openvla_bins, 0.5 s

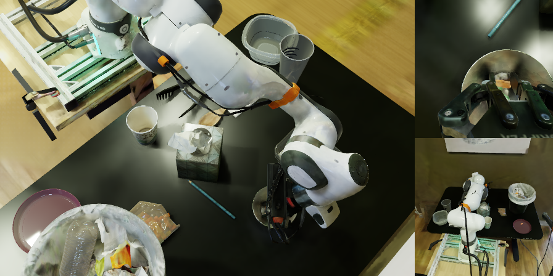R 161 196 1188, -45 38 81, 6 -89 45, 32. Camera 1168, 0 -46 -89

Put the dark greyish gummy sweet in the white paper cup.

128 129 128 128 128 128 84
